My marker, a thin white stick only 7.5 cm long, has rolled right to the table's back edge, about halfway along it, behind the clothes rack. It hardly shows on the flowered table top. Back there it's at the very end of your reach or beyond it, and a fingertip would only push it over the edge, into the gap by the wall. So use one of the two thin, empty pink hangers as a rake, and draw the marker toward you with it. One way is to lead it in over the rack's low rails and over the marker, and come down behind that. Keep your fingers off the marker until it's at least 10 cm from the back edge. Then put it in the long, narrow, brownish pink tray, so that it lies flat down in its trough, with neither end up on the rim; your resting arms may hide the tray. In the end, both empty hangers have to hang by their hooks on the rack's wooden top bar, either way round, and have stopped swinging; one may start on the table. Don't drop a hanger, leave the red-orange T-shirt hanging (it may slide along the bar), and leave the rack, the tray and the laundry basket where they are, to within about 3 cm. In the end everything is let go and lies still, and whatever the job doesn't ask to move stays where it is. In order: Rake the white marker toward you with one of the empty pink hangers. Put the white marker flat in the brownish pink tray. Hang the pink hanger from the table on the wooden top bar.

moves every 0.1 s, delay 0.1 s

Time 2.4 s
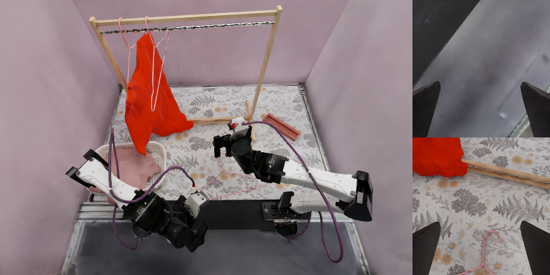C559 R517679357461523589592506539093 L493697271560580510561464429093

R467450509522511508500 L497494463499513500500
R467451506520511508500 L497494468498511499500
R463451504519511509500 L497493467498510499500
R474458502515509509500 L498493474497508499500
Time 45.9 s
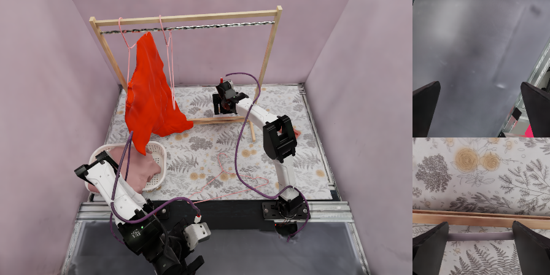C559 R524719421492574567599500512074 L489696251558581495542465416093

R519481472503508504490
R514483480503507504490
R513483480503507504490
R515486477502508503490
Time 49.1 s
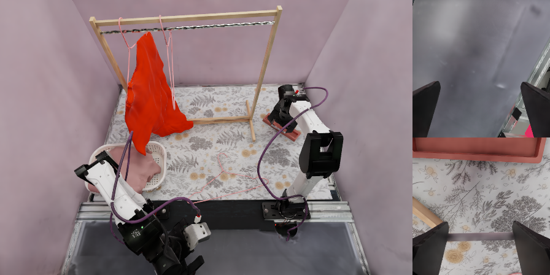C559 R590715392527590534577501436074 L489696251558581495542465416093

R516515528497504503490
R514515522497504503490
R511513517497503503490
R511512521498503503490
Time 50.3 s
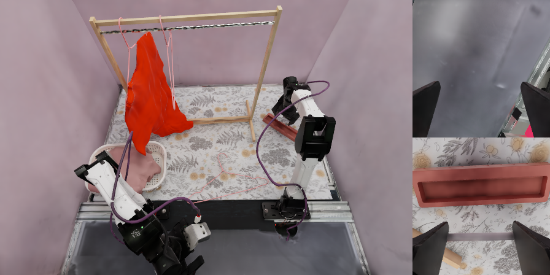C559 R598721406528592528572499430074 L489696251558581495542465416093

R508512508498503502490
R506510506499502502490
R505509504
R504508504
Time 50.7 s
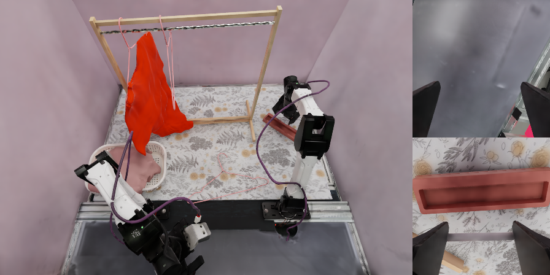C559 R599722408528592527571499429074 L489696251558581495542465416093

R504508504
R505508504
R504508504
R502506504
R500502505
R499498505
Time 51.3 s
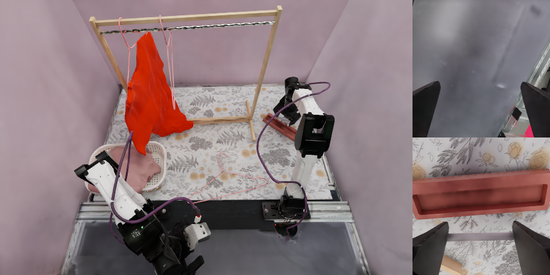C559 R600724407527593524570498428074 L489696251558581495542465416093

R499497504
R499499502
hold
hold
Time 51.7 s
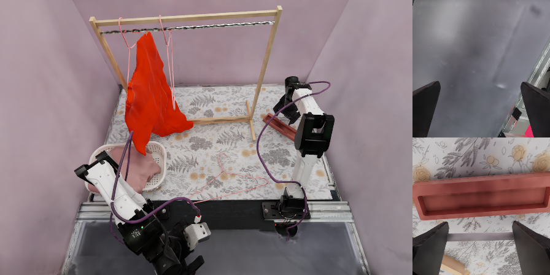C559 R600724409527593526570500428074 L489696251558581495542465416093

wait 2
R503510500499498500490
R505519500499496500490
R506527500499495500490
R507533497498494500490
R506530497497495500490
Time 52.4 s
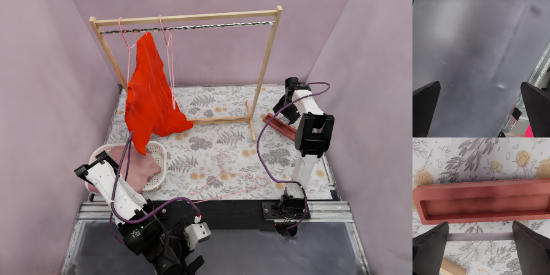C559 R601727410526592528571501429074 L489696251558581495542465416093

R505525498498495500490
R503521499498496499490
R502520497498497499490
R502517495498497499490
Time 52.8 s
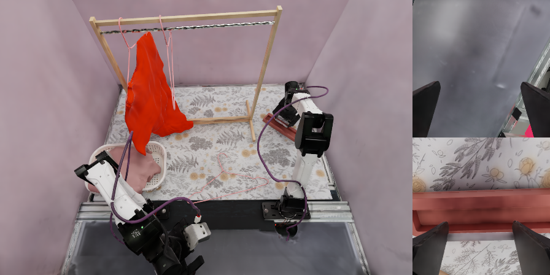C559 R602732410526592529572502431074 L489696251558581495542465416093

R502518494497497500490
R502518494497498500490
R502517495497498500490
R502517493497498499490
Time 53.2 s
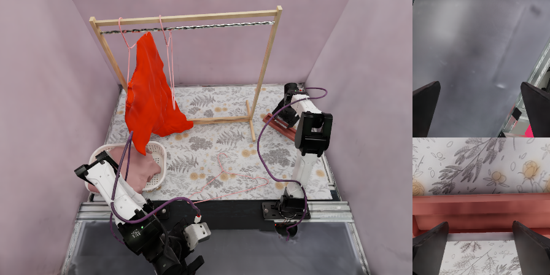C559 R602735411525592530572502431074 L489696251558581495542465416093

R502516492496498500490
R502513492496498500490
R502511493497498499490
R502510493497498499490
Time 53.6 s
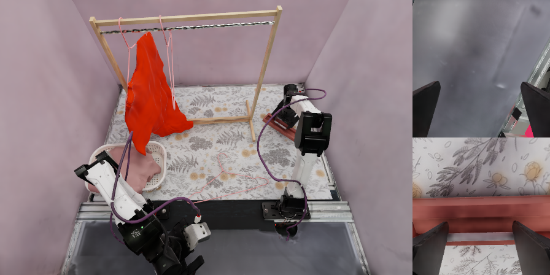C559 R602736411525592530572502431074 L489696251558581495542465416093

R502510493497498499517
R502509493496498499517
R502508493497498499517
R502506495
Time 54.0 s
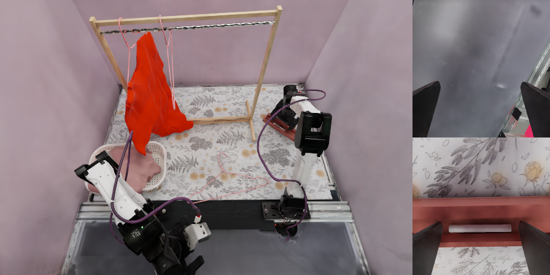C559 R602738410525592529573501432089 L489696251558581495542465416093

R501504496
hold
hold
hold
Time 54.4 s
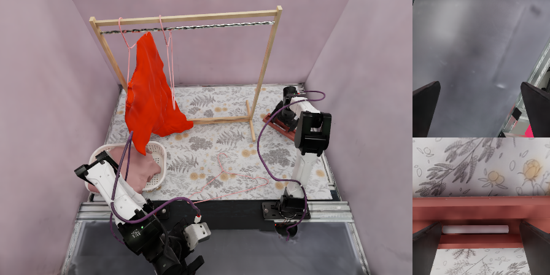C559 R602739409525593528574500433090 L489696251558581495542465416093

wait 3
R501487500
R501474500
R499465495499497500500
R496456492500494500500
R492453482500489499500
R488449475500484499500
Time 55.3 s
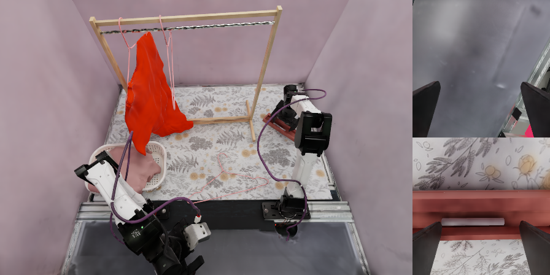C559 R602736407525594525576497435090 L489696251558581495542465416093

R483449468501479499500
R479456460499475499500
R479470467498479500500
R476475467497477500500
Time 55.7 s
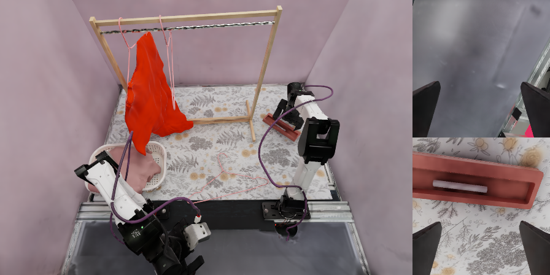C559 R601724399523593529585495447090 L489696251558581495542465416093

R474477467497475501500
R478482471497480501500
R475479470498478501500
R472480470499476501500
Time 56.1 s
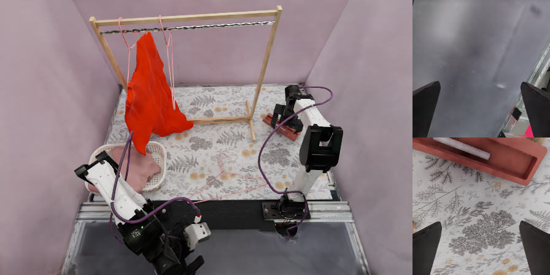C559 R596719390518594529593493465090 L489696251558581495542465416093

R467485463497472500500
R463485461497470500500
R462487463497469500500
R463491464496470500500
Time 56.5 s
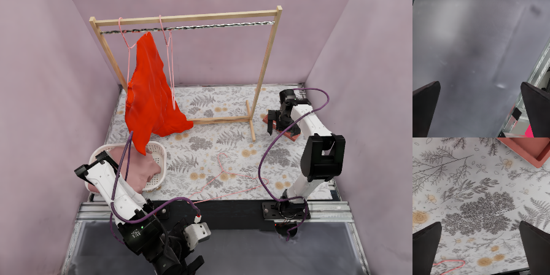C559 R589717381513594530599490488090 L489696251558581495542465416093

R463495464496470500500
R462497464496470500500
R462497463496470500500
R463496464496471501500
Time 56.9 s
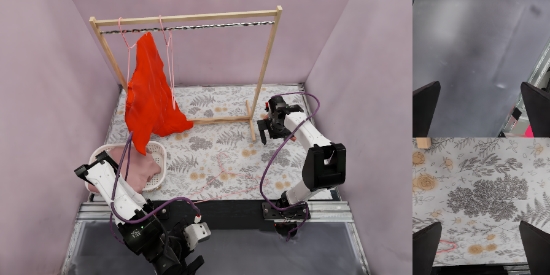C559 R579717372506596529598488517090 L489696251558581495542465416093

R464497464496471501500
R464498463495471501500
R464499462495471500500
R464499461495472500500
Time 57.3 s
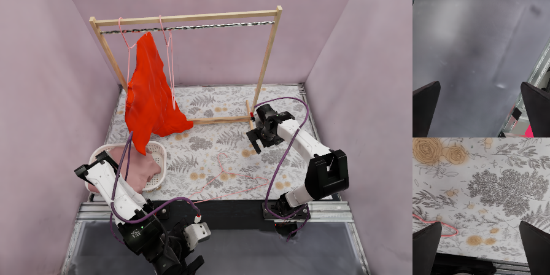C559 R571717364501596527590488541090 L489696251558581495542465416093

R465499461495472500500
R467499461495473500500
R467499461494473500500
R468499461494473500500
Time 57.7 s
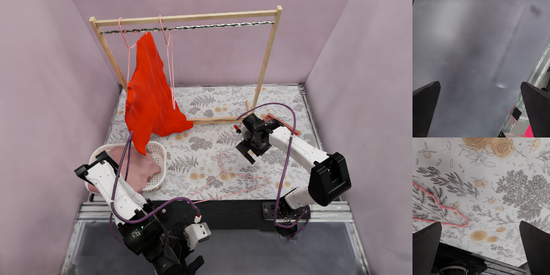C559 R559718354496597522572487568090 L489696251558581495542465416093

R468499460494473500500
R469500460494473500500
R470500459493473499500
R471501460493473499500
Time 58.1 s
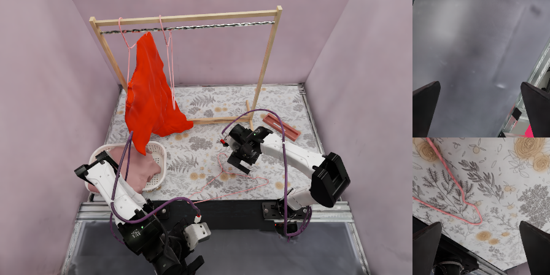C559 R548719345492598517551489586090 L489696251558581495542465416093

R471501460493473498500
R470502461492473498500
R469502461492473498500
R467499463493473499500
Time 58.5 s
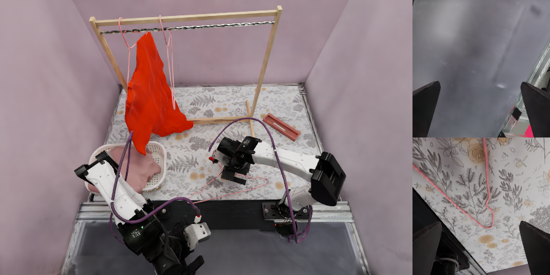C559 R539721335492599511525492597090 L489696251558581495542465416093

R467497466494475500500
R470495470494477500500
R475496474494481500500
R483495481495487500500
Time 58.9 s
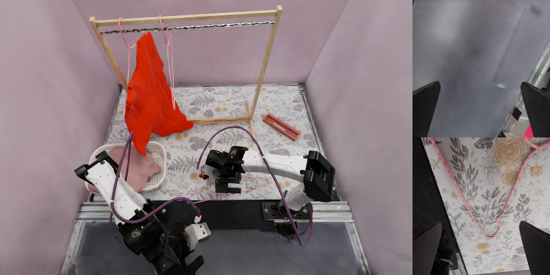C559 R530722327492600505500495600090 L489696251558581495542465416093

R486495482495489500500
R488494483495490500500
R487494483495490500500
R488494483495491500500
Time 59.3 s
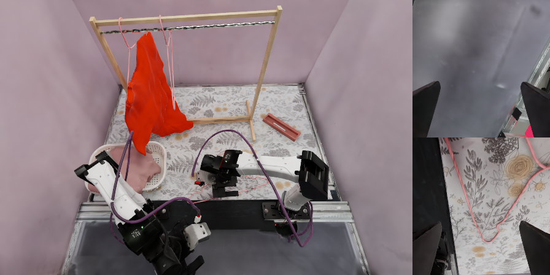C559 R526723324492600503490497599090 L489696251558581495542465416093

R490494484495491500500
R492494485495493501500
R492494485496493501500
R491494485496493500500
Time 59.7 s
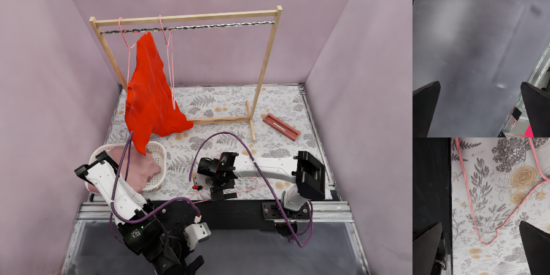C559 R524723322493600501483498599090 L489696251558581495542465416093

R491494486496493500500
R493494488496495500500
R496494490496497500500
R497493491496498501500
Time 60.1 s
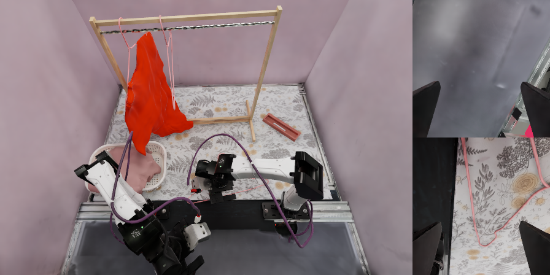C559 R522723320493600500479498598090 L489696251558581495542465416093

R497493491496498501500
R497493491496498501500
R497494492497498501500
R499496493
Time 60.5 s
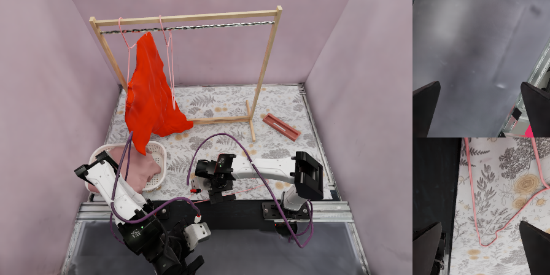C559 R521722319492600499478500598090 L489696251558581495542465416093

R500498496
hold
hold
hold
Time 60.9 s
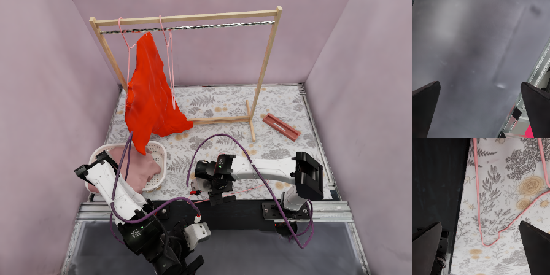C559 R521722318493600497477502597090 L489696251558581495542465416093

hold
R500510500500500500460
R501520500500500500460
R503532499500499500460
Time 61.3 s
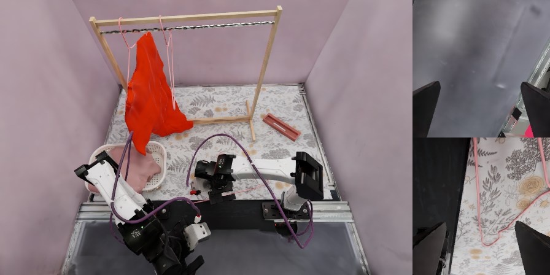C559 R521722318493600497477502597066 L489696251558581495542465416093

R505542498500499499474
R504535498500499499478
R500532498500499500487
R498529499
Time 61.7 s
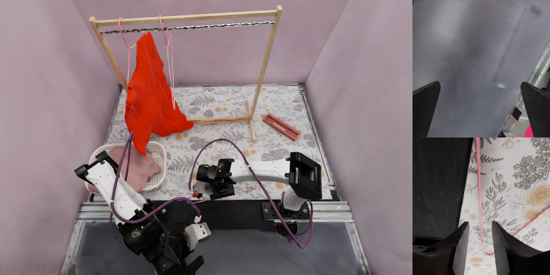C559 R523730317494600496477502597027 L489696251558581495542465416093

R501527499
R502526498
R502523499
R502520499
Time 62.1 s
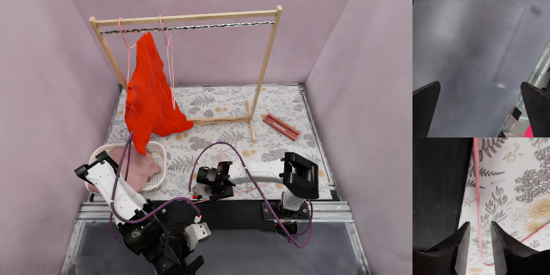C559 R522735317493600496476502597025 L489696251558581495542465416093

R504519499
R505519498
R505519498
R505517498
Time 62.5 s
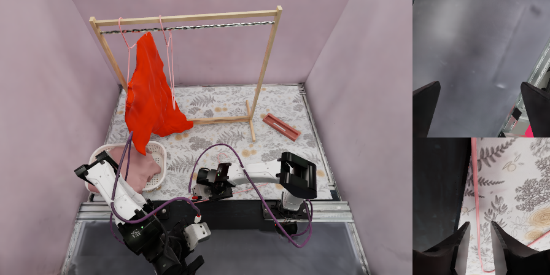C559 R522738317492600497476501597025 L489696251558581495542465416093

R505516498
R506514498
R506514498
R507515498
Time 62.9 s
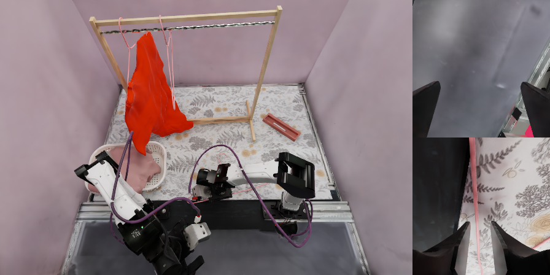C559 R521740317492600497476501597025 L489696251558581495542465416093

R507514498
R508512498
R508510498
R507510498
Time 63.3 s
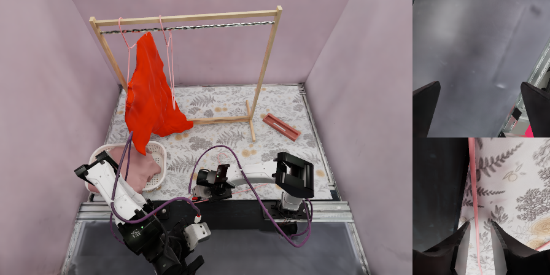C559 R521741317492600497476501597025 L489696251558581495542465416093

R508510497
R508510498
R507508498
R504506499
R504506499
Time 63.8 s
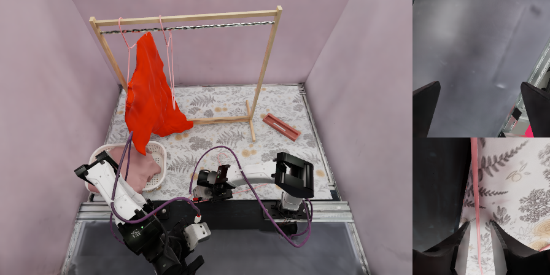C559 R522742317492600497476501597025 L489696251558581495542465416093

R504506499
R504506499
R504506499
R504505499
R504505499
R504506498
R504506499
R504506499
R504505499500500499476
R504505499500500499476
R505505497499500499485
R505505496
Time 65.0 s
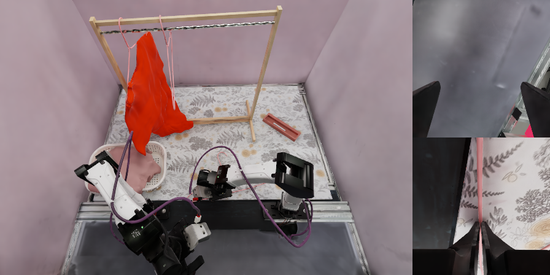C559 R522742318492600498475500597003 L489696251558581495542465416093

R505505496
R505505496
R506495497
R506485498
R505475499
R503464502
R501452510
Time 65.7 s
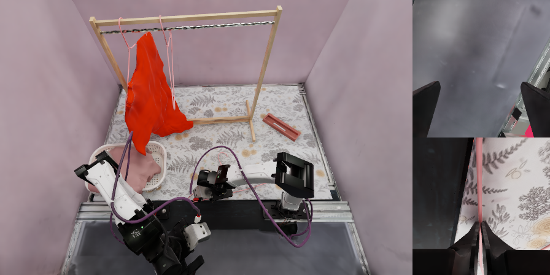C559 R523741317494600497475502597003 L489696251558581495542465416093

R497443518
R497444523501501503497
R501448523
R504463515
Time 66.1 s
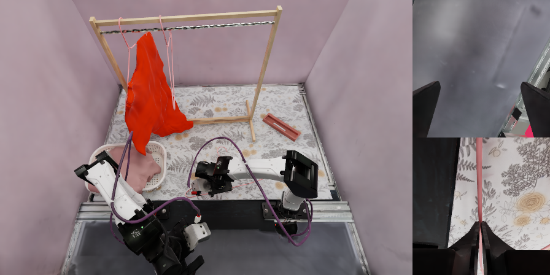C559 R521730321493600496476502597003 L489696251558581495542465416093

R506474508
R505481504
R502483504
R499483504501500503497
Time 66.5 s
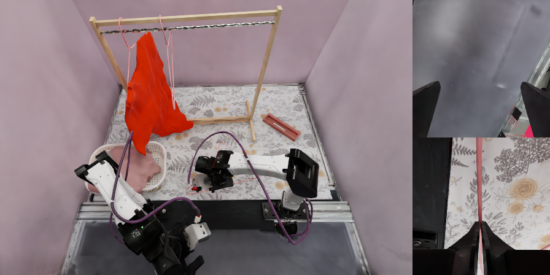C559 R522726323496600495475504597003 L489696251558581495542465416093

R498483505502501504497
R497485505502501504497
R498489504502501503497
R499495502
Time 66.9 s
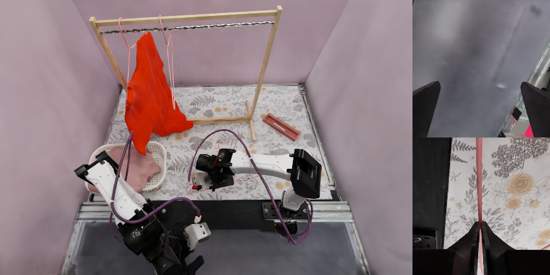C559 R522723324493600496475502597003 L489696251558581495542465416093

hold
R500502501
R500502501
R499502501
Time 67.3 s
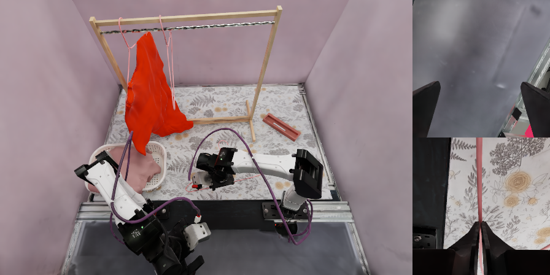C559 R522721324492600496475502597003 L489696251558581495542465416093

R499502501
R499502501
R499502500
R499502500
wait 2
R496496509504497503497
R493490519508493507497
R490483530513489512497
R487476538517487516497
R485471542520485519497
R486471542521484519497
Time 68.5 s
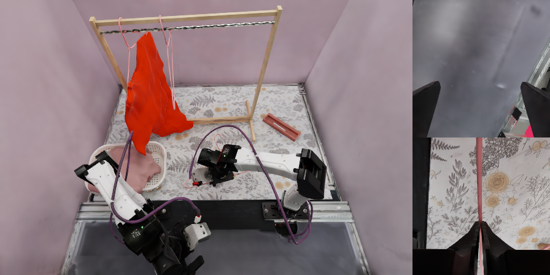C559 R519718331484599504468491594003 L489696251558581495542465416093

R487475542521484517497
R488478542521484516497
R486477542522484516497
R484475542522483518497
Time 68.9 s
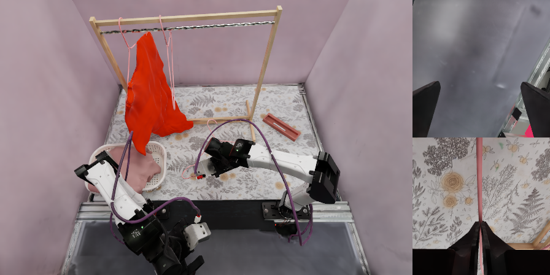C559 R516711343466593517460470586003 L489696251558581495542465416093

R482472541523483519497
R480470541523482519497
R478469539522482520497
R476468538522481521497
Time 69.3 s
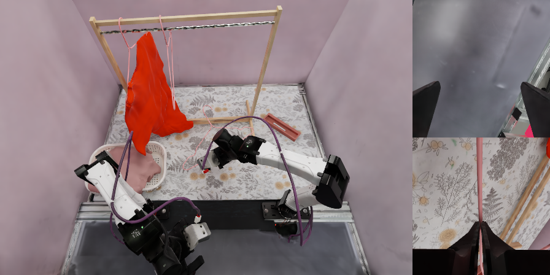C559 R514705355451583528455449573003 L489696251558581495542465416093

R476468537522481521497
R475465536523480522497
R474462535523479522497
R474460534524479523497
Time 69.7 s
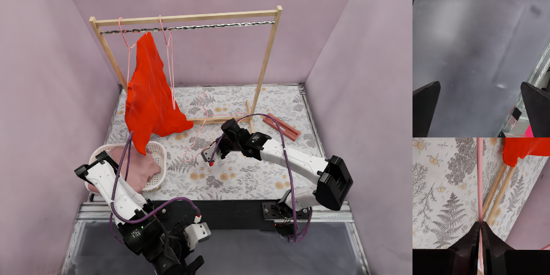C559 R510699367436569533456431558003 L489696251558581495542465416093

R474461533524479523497
R474465532524479522497
R474468531523479521497
R475467530523479520497
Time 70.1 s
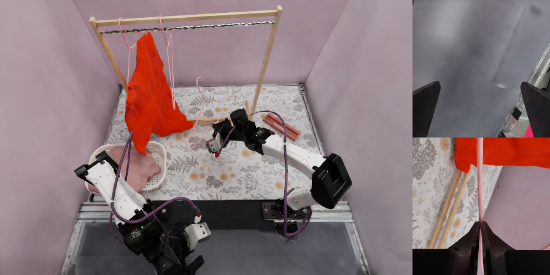C559 R505690380420550535463415538003 L489696251558581495542465416093

R476464528524479521497
R476460528525479521497
R477451528527479523497
R477442529528479523498
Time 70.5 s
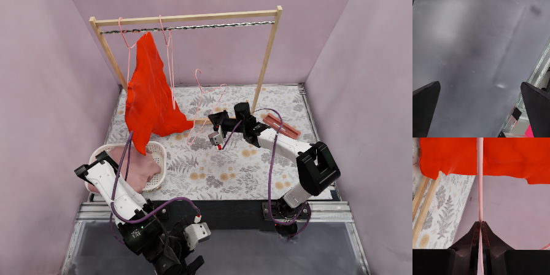C559 R501688391410533528472406521003 L489696251558581495542465416093

R480426525527480522497
R484416520525482520497
R489408508520486515498
R494409499514490510497
